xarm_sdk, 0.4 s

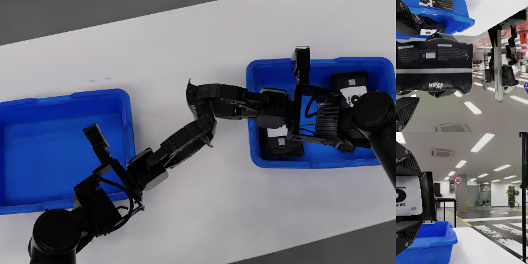R 527 -6 199, 36 93 0, 0 0 -100, 66. L 469 -11 199, 39 -92 1, -4 0 100, 90. Camera 219 66 1060, 27 -6 -96, -22 -98 0
right.set_servo_cartesian([527.4, -5.9, 199.0, -89.9, -0.2, -21.0])
right.set_gripper_position(538)
left.set_servo_cartesian([469.4, -11.1, 199.2, 89.2, -2.2, 23.3])
left.set_gripper_position(740)

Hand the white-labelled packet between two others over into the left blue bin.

right.set_servo_cartesian([527.3, -5.7, 199.0, -89.9, -0.2, -21.0])
right.set_gripper_position(482)
left.set_servo_cartesian([468.9, -12.4, 199.4, 88.8, -2.1, 23.3])
left.set_gripper_position(591)
